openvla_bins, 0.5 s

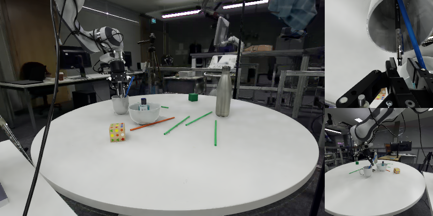R -214 -75 891, 15 98 -12, 96 -12 24, 24. Camera 289, -2 -96 -27

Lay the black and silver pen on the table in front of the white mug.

128 128 128 129 128 128 70
